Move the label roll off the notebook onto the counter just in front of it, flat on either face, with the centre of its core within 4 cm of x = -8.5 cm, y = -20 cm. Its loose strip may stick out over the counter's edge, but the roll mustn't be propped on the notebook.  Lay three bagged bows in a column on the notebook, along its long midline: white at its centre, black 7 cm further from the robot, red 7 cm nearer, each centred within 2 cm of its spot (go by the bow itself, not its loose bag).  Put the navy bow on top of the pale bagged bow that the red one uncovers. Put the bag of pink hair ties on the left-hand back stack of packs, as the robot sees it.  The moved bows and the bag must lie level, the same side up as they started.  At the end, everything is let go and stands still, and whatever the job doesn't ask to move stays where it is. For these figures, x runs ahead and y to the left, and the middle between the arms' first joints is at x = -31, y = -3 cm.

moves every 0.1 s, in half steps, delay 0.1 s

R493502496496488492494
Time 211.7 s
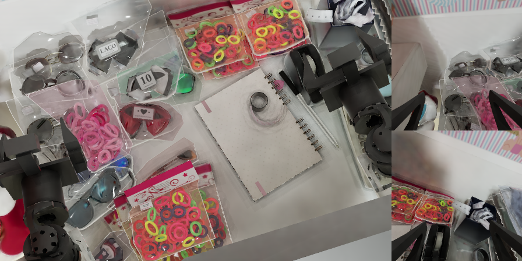C574 R552708348472532591587469538089e614700200 L433710310471534590595504529089e507702170

R487510488490474484494 L503498503
R485510487488468477488 L503498503
R492506493491470476488
R488506492490468478488
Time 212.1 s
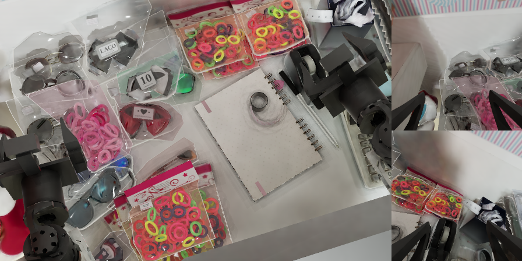C574 R548710345460542581575463556073e624697207 L433710310471534590595504529089e507702170

R487508490488468477488
R490508491488468477488
R488506492490468478488
R489506495490470478493
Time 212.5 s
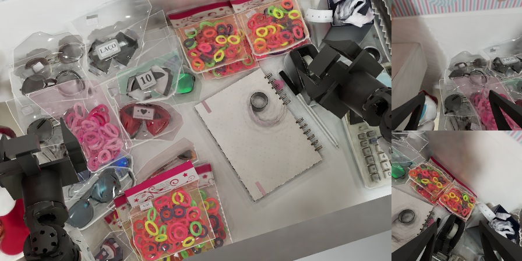C574 R544711342449555566554460574055e638693220 L433710310471534590595504529089e507702170

R490506493490470478500
R491504495492470479500
R492506498492470479500
R492506498490468478500
